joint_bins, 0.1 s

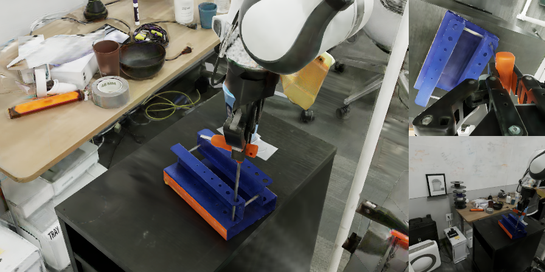R joints -3 -9 9 -155 12 147 -19, 403 54 186, 1 10 -99, -24 96 10, 19. Camera 87 566 735, 46 -60 -65, -80 -60 0

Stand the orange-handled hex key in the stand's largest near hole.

128 131 128 128 128 131 128 1
